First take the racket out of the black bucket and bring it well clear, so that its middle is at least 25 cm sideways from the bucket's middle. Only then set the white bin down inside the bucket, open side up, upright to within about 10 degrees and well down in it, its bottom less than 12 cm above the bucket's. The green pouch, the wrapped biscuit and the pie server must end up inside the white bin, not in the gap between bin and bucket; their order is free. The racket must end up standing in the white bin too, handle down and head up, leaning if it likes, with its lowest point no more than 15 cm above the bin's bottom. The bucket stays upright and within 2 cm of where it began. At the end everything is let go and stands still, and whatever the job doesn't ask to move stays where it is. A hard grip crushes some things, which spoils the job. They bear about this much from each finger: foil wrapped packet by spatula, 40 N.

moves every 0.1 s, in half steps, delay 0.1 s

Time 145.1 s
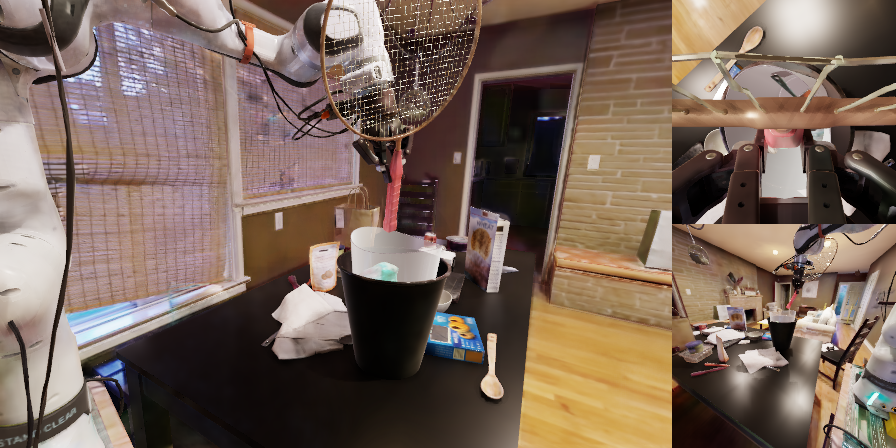C512 R531513418528596497411525462026e408461361

R541596555481488506490
R533582550485490506490
R531586551485490506490
R529590551485488508490
R529598553481486508490
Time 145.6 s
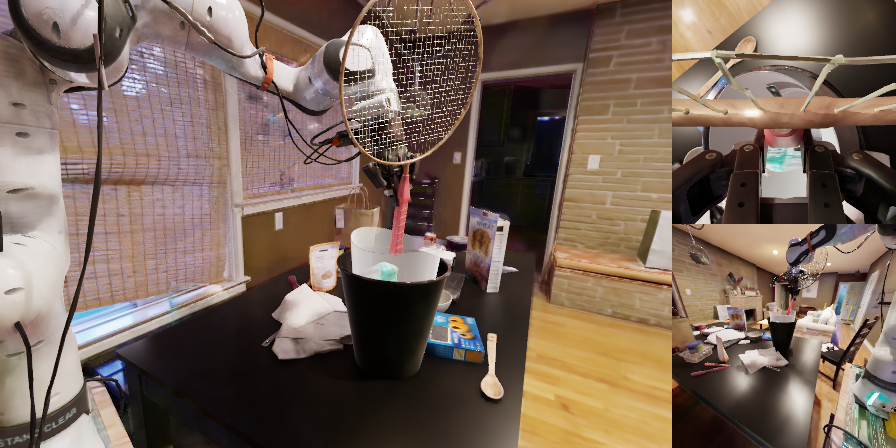C512 R536526421525596487411518458026e416464367

R526584549485488508490
R524590549485488508490
R520596548485490510490
R518604546483488512490
R516588544487490510490
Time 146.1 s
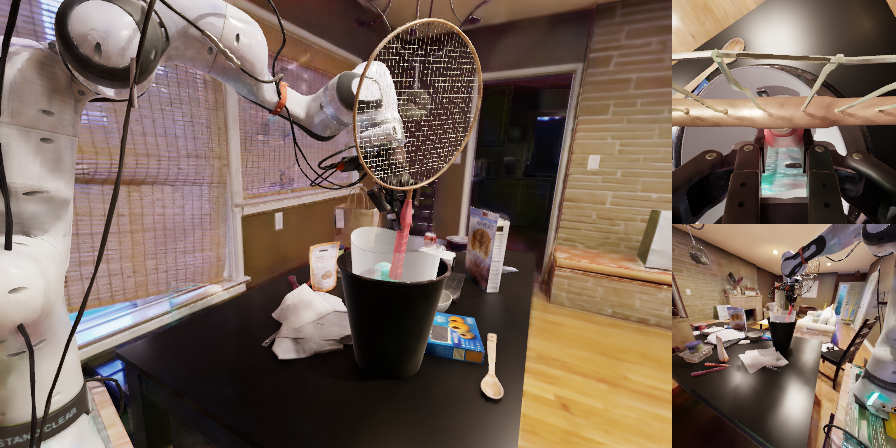C512 R538540424521595479412509453026e422467372

R514592543487490512490
R511596541487490512490
R509606541486490514490
R507590539487490512490
R507588535487490512490
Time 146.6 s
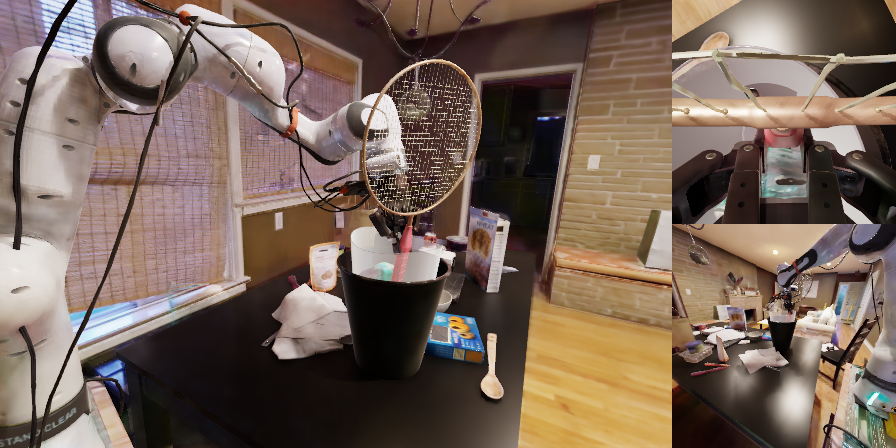C512 R538555425517595472413501451026e428472377

R504580534489492511490
R502574530491492511490
R502568528491492511490
R502560528493492509490
R502554528493492509490
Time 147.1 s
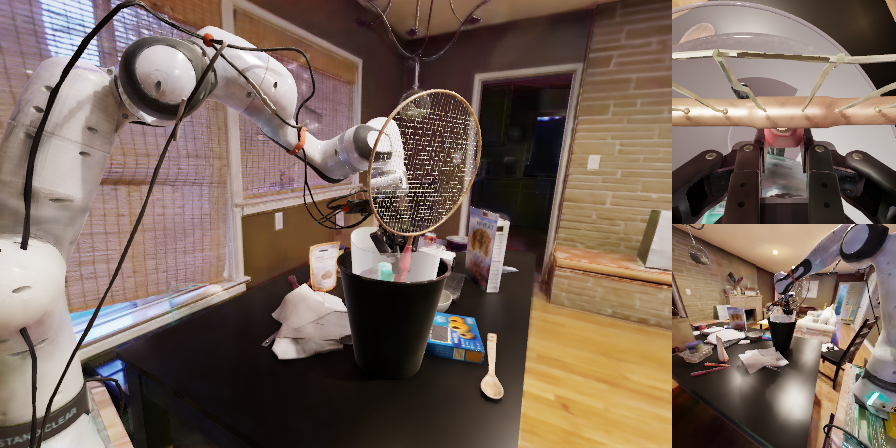C512 R538566426513594468414494450026e433476381

R502548528495492507490
R502544528495492507490
R502538528495492507490
R502538528497492506490
R501538526497492506490
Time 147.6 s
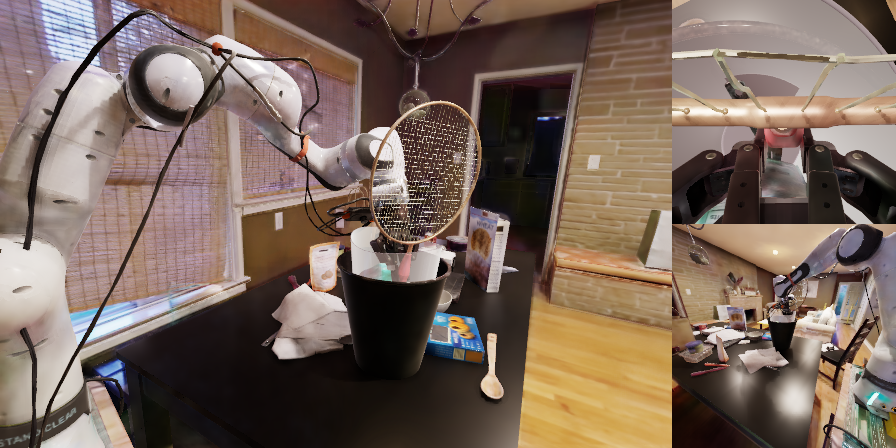C512 R538570426511593466414492450026e435477383

R501540526497492504490
R501536526499492504521
R501532526499492504521
R502528528499492504521
R502528528499492504513
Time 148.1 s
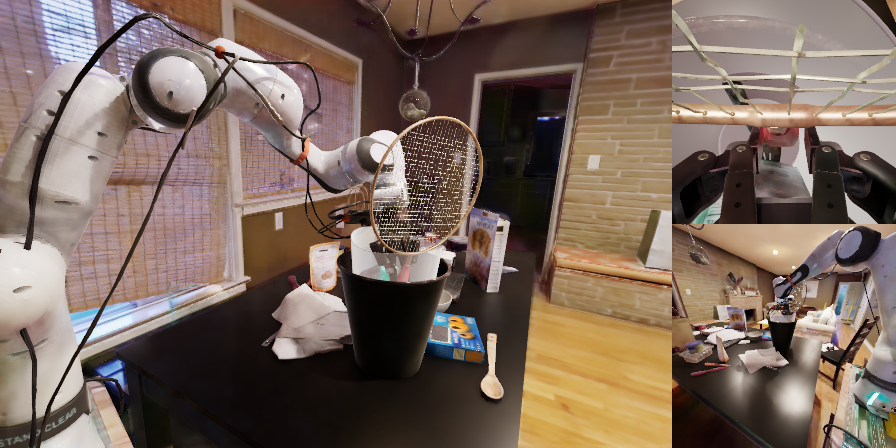C512 R538572426510593465414491450038e435478383

R502528528499492504500
R501528526499492504500
R503526524499492504500
R504520518500494502500
R505512509
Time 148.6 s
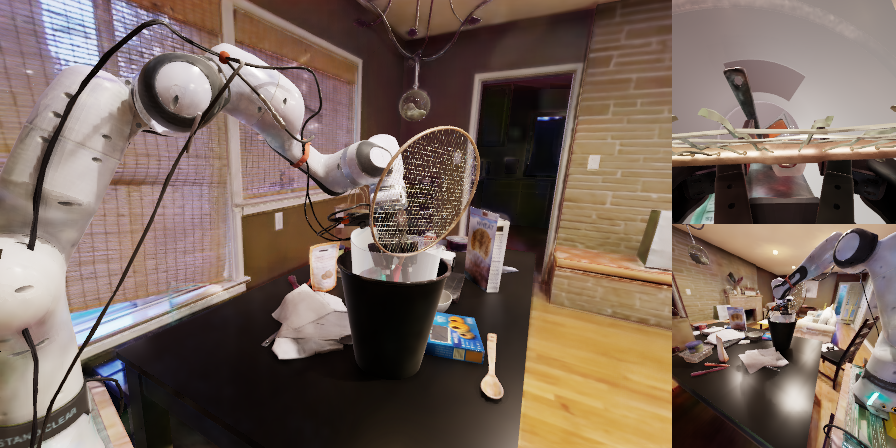C512 R538574429510593465415490448047e436479385

R504502501
R504496499
R502494498
hold
hold
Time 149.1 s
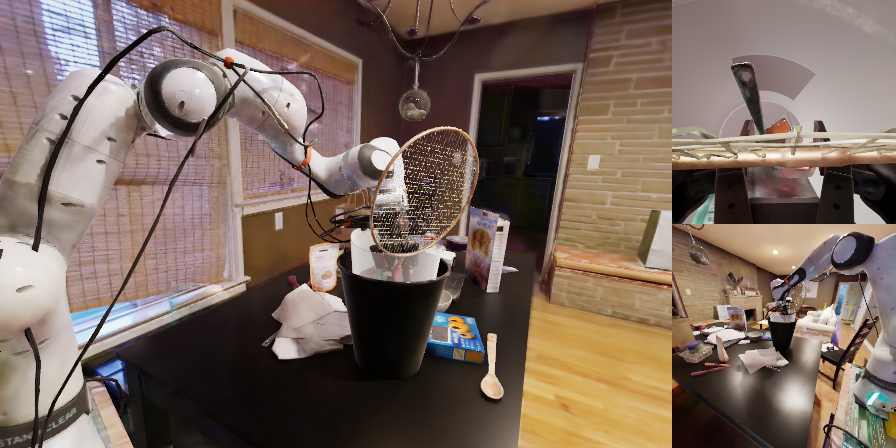C512 R539575430511593465416489447047e437481386

R494500499
R494500499
R494500499
R494500499
R494500499
R494500499
R494500499
R494500499
R494500499
R496500499
hold
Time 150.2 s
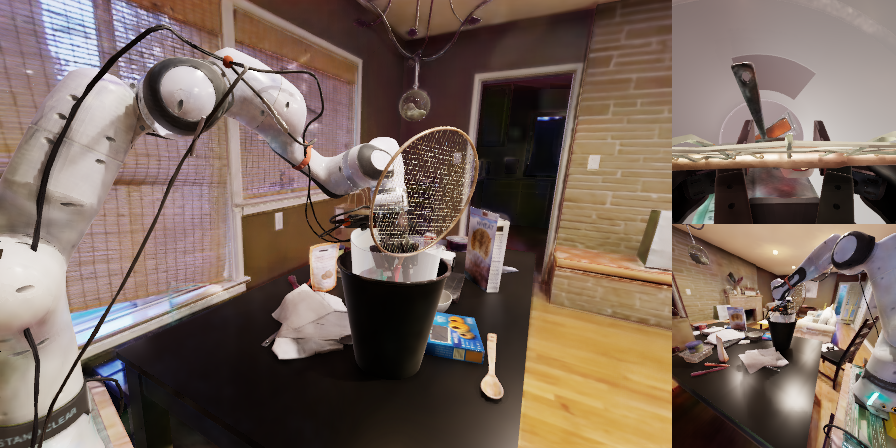C512 R539575430511593466416490447047e437480385

hold
hold
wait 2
R490456517
R478412535
R460372549
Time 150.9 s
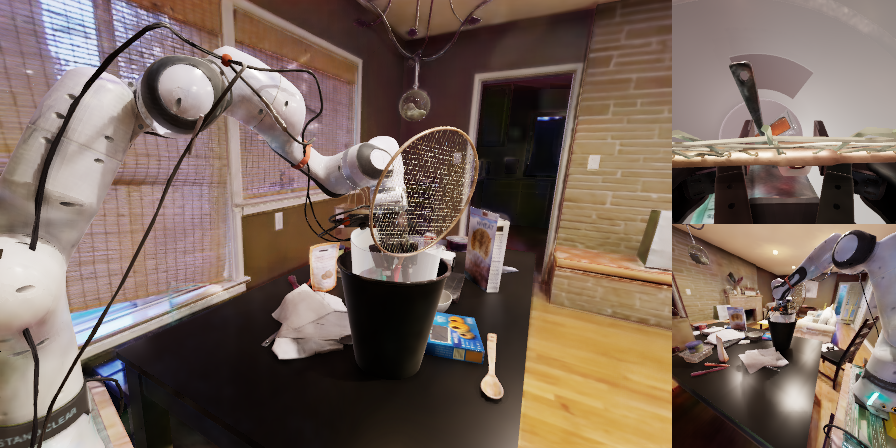C512 R538574430511593466416490447047e436479385

R445348557
R435344559
R430350555
R430358549
R430362549496504502500
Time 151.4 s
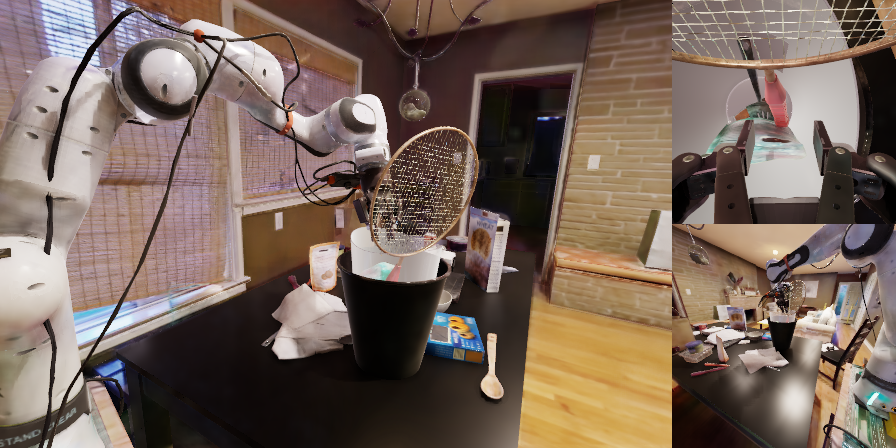C512 R528547440512594467417491445047e429475385

R452406534496504502500
R475446521496506502500
R493482509496506502500
R502500504496506502500
R504504503496506502500
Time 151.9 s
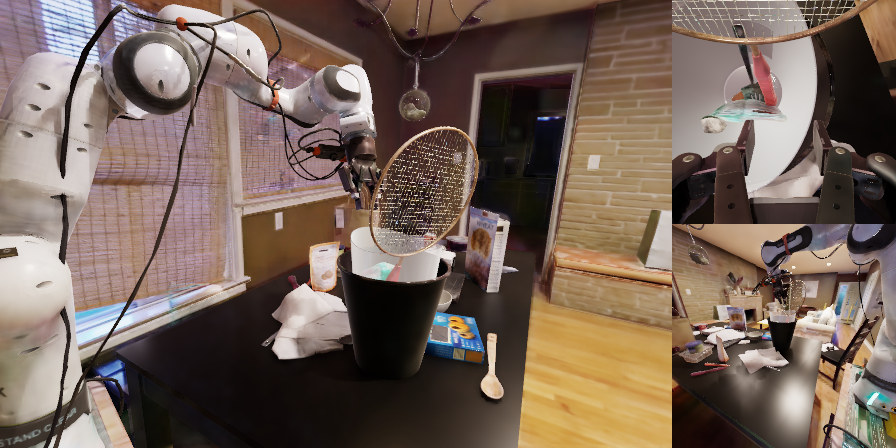C512 R520532444512594467417491444047e425473385

R504504503496506502500
R507502505498506500500
R509500507
R507496507
R504494503
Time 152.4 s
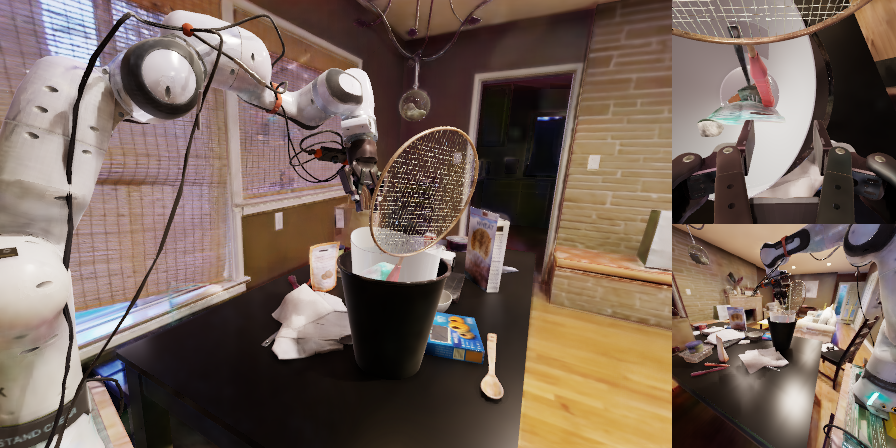C512 R520533445510593465416489447047e426474386

R502492502
R500494500
hold
hold
R498502496
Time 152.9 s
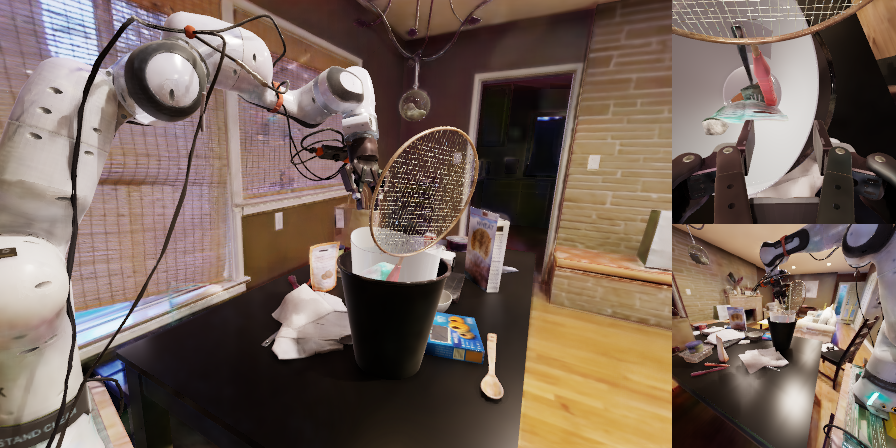C512 R521532445510593466416490447047e427475387

R499502496
R499502496
R499502496
R499502496
R498502496
R498502496
R498502496
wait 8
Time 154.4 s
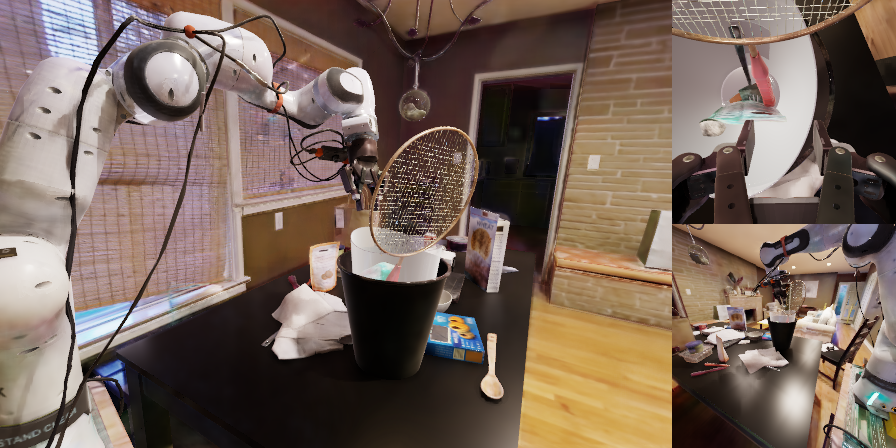C512 R520533445510593465416489447047e427475387

hold
hold
hold
hold
hold
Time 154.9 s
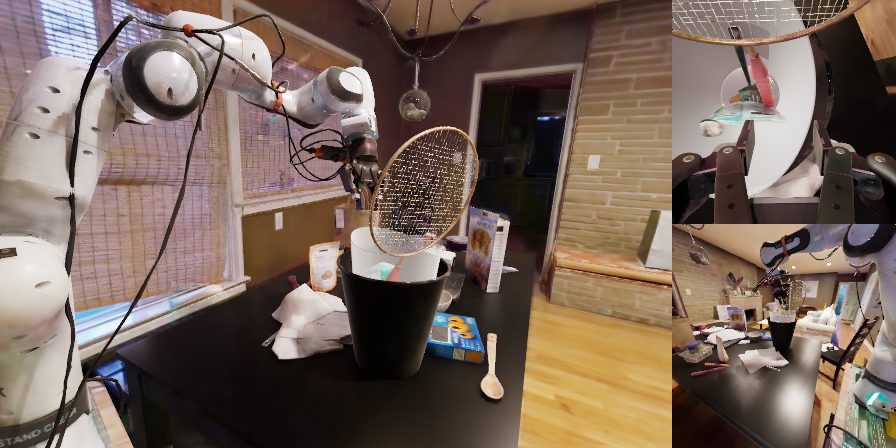C512 R520532445510593465416489447047e427474386

done
